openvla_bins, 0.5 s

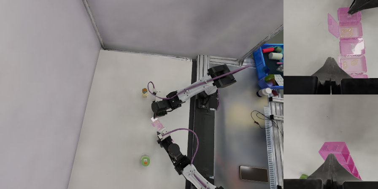R 84 140 1010, -40 31 86, 90 -3 43, 0. L 100 236 961, -48 -60 63, 85 -51 16, 0. Camera 1044, 0 -27 -96

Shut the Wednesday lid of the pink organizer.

128 128 128 128 128 128 0 151 121 139 127 129 129 0
